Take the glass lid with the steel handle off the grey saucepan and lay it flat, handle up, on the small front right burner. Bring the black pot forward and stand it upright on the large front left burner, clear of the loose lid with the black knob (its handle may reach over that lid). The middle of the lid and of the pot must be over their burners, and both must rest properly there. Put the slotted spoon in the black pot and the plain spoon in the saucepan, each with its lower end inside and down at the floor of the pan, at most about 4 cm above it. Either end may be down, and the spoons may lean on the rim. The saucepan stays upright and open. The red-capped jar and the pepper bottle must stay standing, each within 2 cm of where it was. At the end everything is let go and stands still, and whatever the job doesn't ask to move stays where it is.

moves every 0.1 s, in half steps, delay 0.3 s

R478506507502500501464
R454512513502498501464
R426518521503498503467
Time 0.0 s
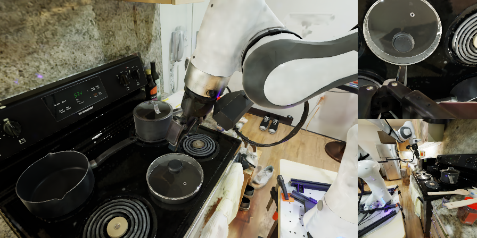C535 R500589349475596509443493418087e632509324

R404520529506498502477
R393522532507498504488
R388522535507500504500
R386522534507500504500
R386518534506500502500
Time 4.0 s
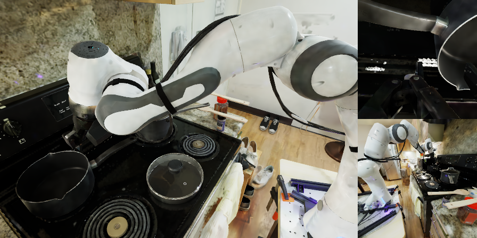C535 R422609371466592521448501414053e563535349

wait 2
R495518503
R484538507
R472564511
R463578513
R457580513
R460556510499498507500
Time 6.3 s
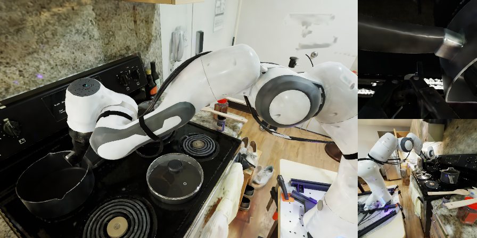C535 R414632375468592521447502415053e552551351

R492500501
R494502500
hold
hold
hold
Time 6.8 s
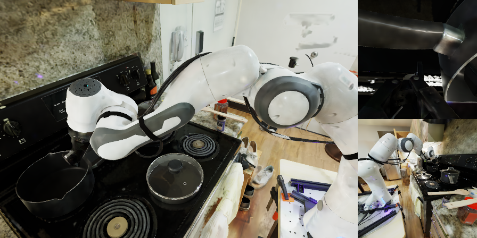C535 R413632375466591521448500415053e552552351

hold
hold
R503498500500500500460
R503498500500500500460
R503498500500500500460
R503498500500500500461
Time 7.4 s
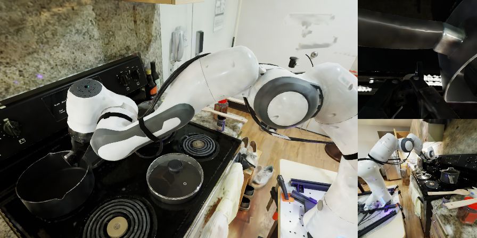C535 R412632375465591521448500415049e552552351

R503500500500500500471
R503500500500500500481
R503500500500500500491
R503500500498500499495
R503500500498500499495
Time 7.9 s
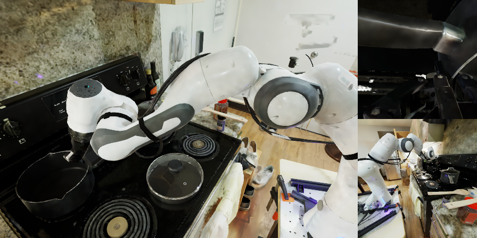C535 R412632375465591521448500415006e552552351

R503500500498500499495
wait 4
R508478497
R512456495
R538450480
R563444467
R573442458
R584446451
R592454448496502507495
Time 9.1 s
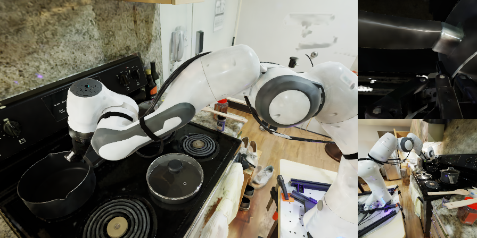C535 R416631373467592522449502414006e555547350

R591460449496502507495
R596464450496504507495
R598464450498504509495
R591462452498504509495
R590460451499504510495
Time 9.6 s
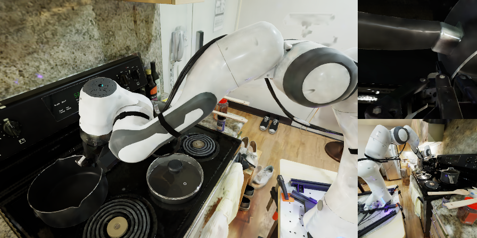C535 R429629366468592520450501414006e563535348

R590460451499502510495
R584458451499502510495
R584458448499502510495
R579458452501502511495
R570458455501502511495
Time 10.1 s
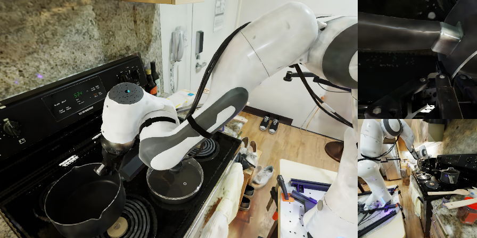C535 R447630357468593519449500414006e576523344

R553458463501502511495
R539464470501502511495
R524470476501502511495
R515474479501502511495
R507476480501502511495
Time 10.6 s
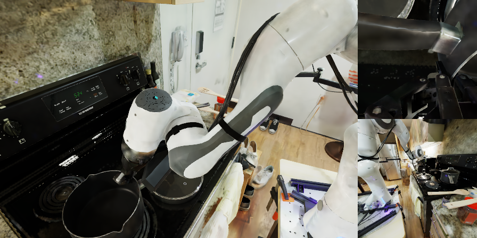C535 R460630350468593518449500414006e584517341

R503474481501502511495
R500472482501502511495
R500474484501502511495
R502476483501502511495
R500476484501502508495
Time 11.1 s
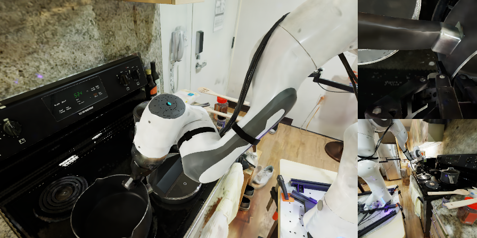C535 R464632348467593518449499414006e587516340

R496476486501502508495
R494474489501502508495
R489474491501502508495
R488474492501500508495
R488474492501500508495
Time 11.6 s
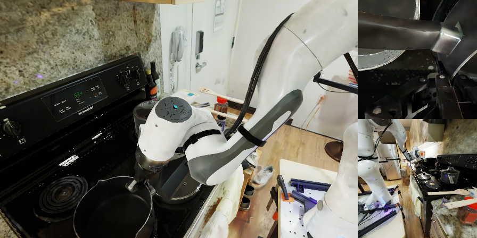C535 R466632347466592519448498414006e589515339

R487474494502500507495
R487474494502502507495
R487476497500502506495
R489480498
R490486502
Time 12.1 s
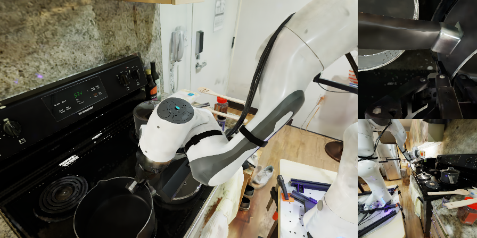C535 R466631346465592519448498415006e590515339

R495494503
R496500502
R496504499
R496504499
R496504499
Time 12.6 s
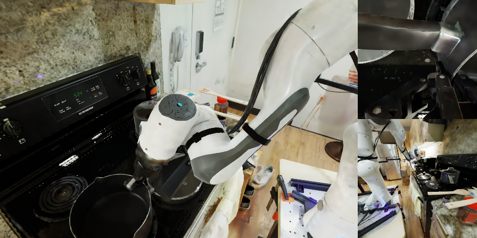C535 R465628346463591519448497415006e590514338

R494510498
R491516498
R490518497
R489522498
R486522498
R487520500
R487522500
R489522501
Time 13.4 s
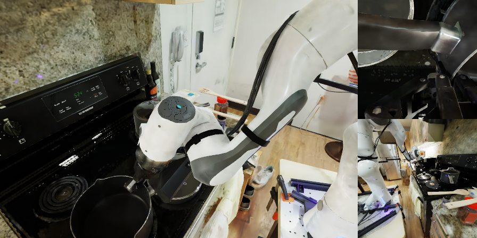C535 R465631346464591519448497415006e589515339

R489522501
R492526501
R493532499
R494536500
R500500500500500500495
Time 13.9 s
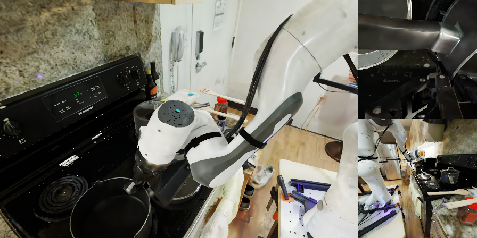C535 R465632346463591519447497415006e588515339

R500500500
hold
hold
R500500500500500500540
R500500500500500500540
R502502501500500500540
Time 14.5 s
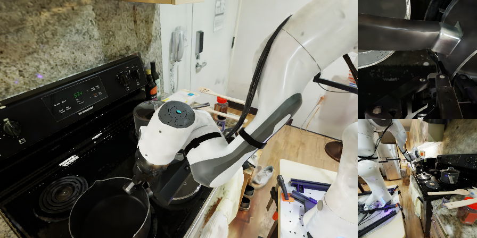C535 R464632346462591519447496415007e588515339

R510514501500500497534
R514522499500500494525
R514522499500500494515
R513520500500500494506
R510516501
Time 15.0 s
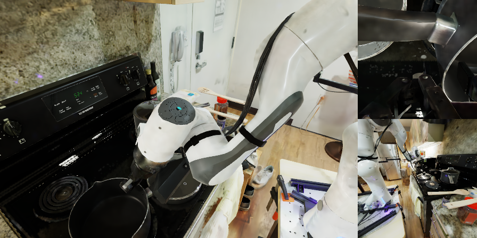C535 R463630346461590519448495415050e588515339

R504510501
hold
hold
hold
hold
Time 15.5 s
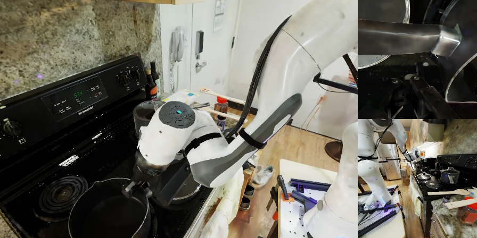C535 R464632346462591519447496415052e588515339

hold
R500470500
R497444500
R500400516500502500500
R502368531498506499500
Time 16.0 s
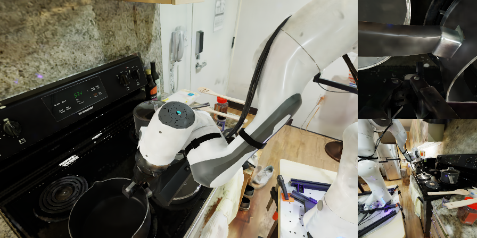C535 R464632346463591519447496415052e590515339

R509380557497510497500
R513406577495514496500
R514440588494518495500
R509468569494514495500
R506480573494514495500
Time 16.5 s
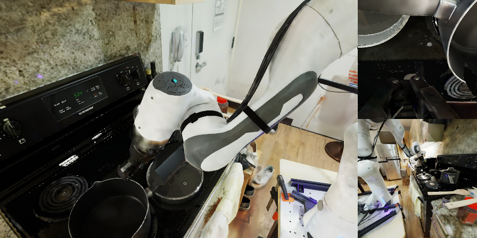C535 R464614352465592519442495418052e595512338

R503480576492514493500
R504478588492518493500
R500480574494514495500
R497480577493514496500
R496482578491516495500
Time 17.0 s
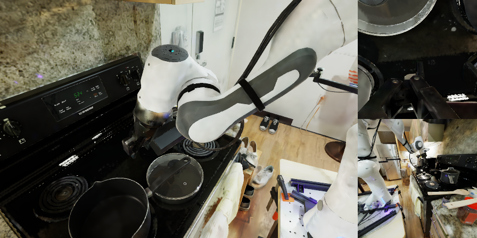C535 R468610366471594519433494426052e598511339

R496480591490518494500
R493484576493514496500
R492484580493516496500
R493486581491516495500
R494482590490520494500
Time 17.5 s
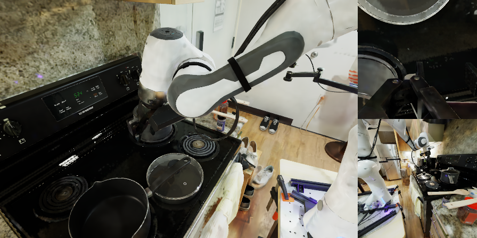C535 R470606381476596517425493434052e597512342

R492484577492514493500
R491484582494516495500
R491484584491516495500
R493482594491520495500
R492486580493516496500
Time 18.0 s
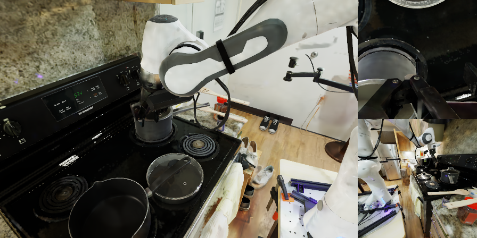C535 R471603394482597515418493443052e594513346

R491484584493516496500
R489484586491516495500
R492482596490520494500
R489486583492516493500
R489486586494516495500
